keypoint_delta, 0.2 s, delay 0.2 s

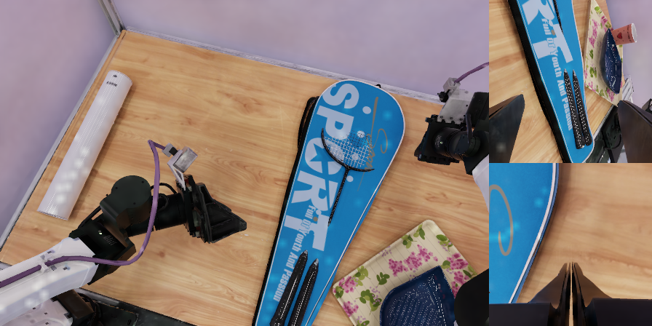R 420 683 307, 5 83 56, 99 3 -13, 0. L -24 600 133, 93 24 29, 35 -83 -44, 86. Camera 745, 0 93 37, 100 0 0

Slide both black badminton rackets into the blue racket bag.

R501522503503501498503500498 L496505509503498482503500497
